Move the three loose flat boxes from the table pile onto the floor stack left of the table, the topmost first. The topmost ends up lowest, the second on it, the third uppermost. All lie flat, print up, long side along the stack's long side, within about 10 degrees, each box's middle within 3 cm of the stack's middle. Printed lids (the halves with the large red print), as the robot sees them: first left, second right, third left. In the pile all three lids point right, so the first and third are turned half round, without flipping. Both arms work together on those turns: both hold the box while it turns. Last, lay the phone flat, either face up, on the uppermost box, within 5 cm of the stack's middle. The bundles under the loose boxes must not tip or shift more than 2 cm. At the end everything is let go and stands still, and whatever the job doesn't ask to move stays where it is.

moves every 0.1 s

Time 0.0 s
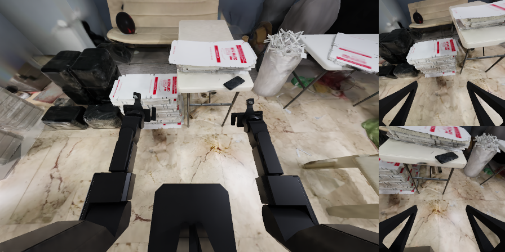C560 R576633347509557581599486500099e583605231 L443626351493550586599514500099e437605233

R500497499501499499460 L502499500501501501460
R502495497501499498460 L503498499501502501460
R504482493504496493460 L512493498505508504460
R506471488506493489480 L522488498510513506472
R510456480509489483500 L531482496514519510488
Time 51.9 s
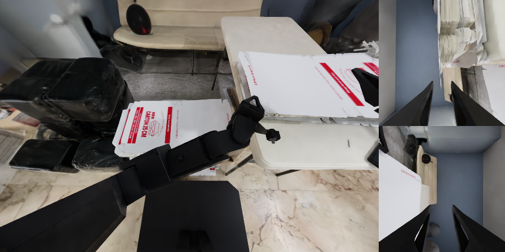C560 R589537309458500591500400500043e640485224 L553579320551504586491600500035e456600268

L505501502
L505501502
L505500501
L505500501
L504499501
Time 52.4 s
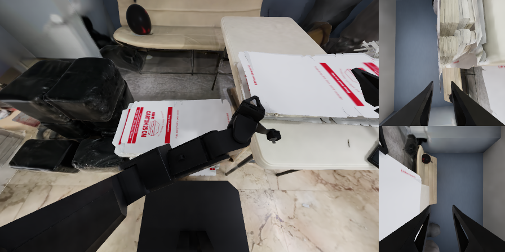C560 R589537309458500591500400500043e640485224 L554579320552505586492600500035e456599268

L503499501
hold
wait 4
L501500500
L502500501
L502500500500500500465
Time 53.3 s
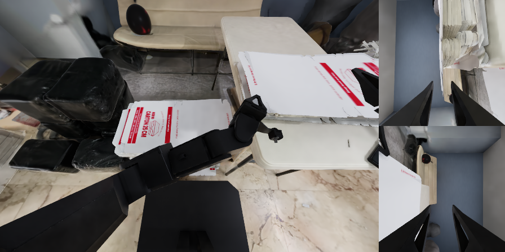C560 R589537309458500591500400500043e640485224 L555579320552505585492600500027e457599269

L501501500500500500465
L500501500500500500480
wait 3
L499499500
L498496500
L495487500
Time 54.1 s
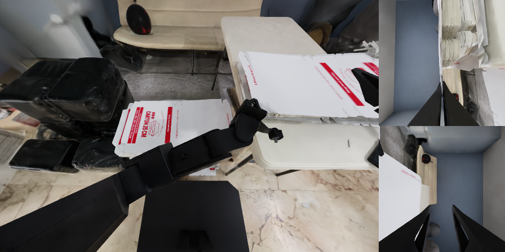C560 R589537309458500591500400500043e640485224 L555579320552506585491600499002e457599269

L492478500e496493513
L491471500e496492515
L490468501503500499498
L491477499
L492482501502500497498
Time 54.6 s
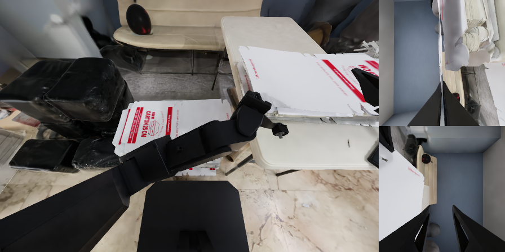C560 R589537309458500591500400500043e640485224 L553571320552507585489599498002e457596274

L495489501
L495492501
L495494501
L495494501
L495494501
L495494501
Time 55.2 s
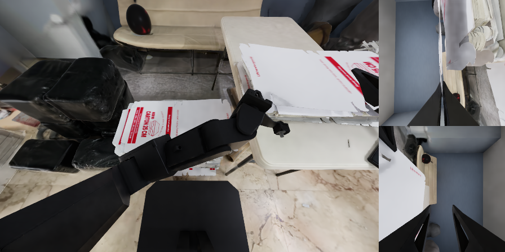C560 R589537309458500591500400500043e640485224 L553569320553506585490600499002e457596274

L497496501
L498498501
L498500501
hold
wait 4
L497500500
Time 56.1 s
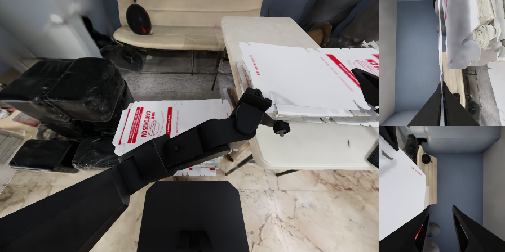C560 R589537309458500591500400500043e640485224 L552568320552505585491600499002e455596274

L493500500
L479501500
L467502499
L448503499499499500498
L437502497
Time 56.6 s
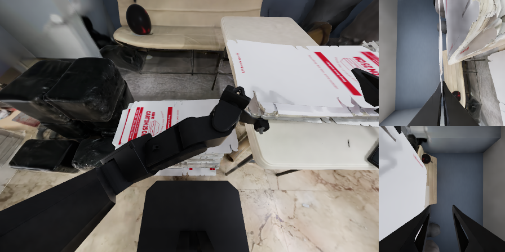C560 R589537309458500591500400500043e640485224 L536567321552505585491600500002e441595272

L428503496499499499498
L426503496500499498498
L426502496
L427505495e424473463
L426505496499498500498
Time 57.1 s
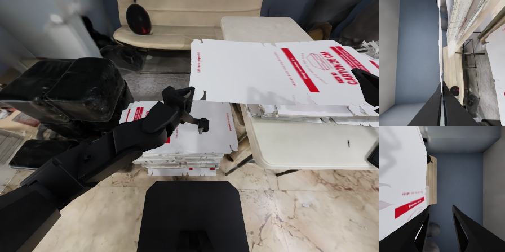C560 R589537309458500591500400500043e640485224 L498566320552502585495600501002e403585256

L426506497
L426508498498498501498
L425508499498498501498
L423510501498497501498
L421516503497496503498
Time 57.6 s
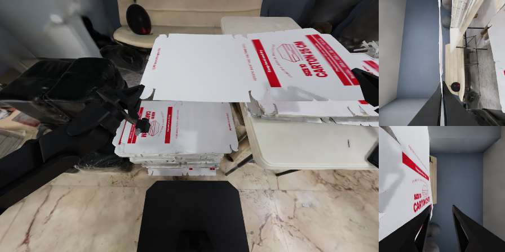C560 R589537309458500591500400500043e640485224 L463564317553498585499600503002e375558233

L420519504496495503498
L419517504496495503498
L418517504496496504498
L417519504496496504498
L416522504497496504498
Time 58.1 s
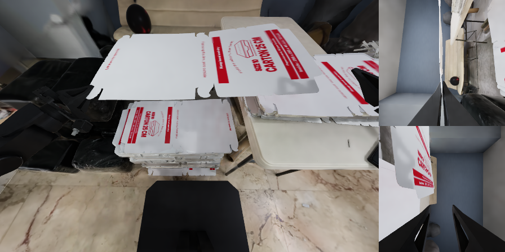C560 R589537309458500591500400500043e640485224 L426564317552497586502600502002e365526225

L416525504497496505498
L417530503496496505498
L420532501496496505498
L434545497496495504498
L448554495497495504498
